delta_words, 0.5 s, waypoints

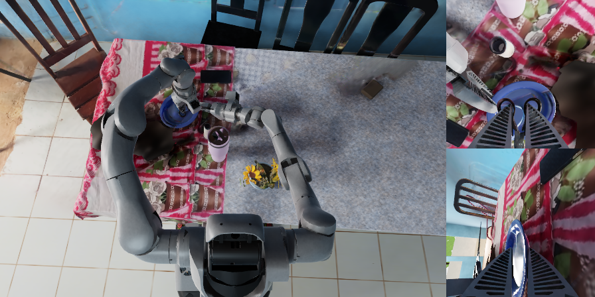R -103 1266 698, -80 45 40, 50 87 2, 26. L -148 1197 643, -6 99 9, -82 0 -57, 22. Camera 1328, 1 94 35, 100 -1 0

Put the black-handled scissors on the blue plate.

R right 2 down 12 near 2 tipright 1 open 50 L left 1 close 22
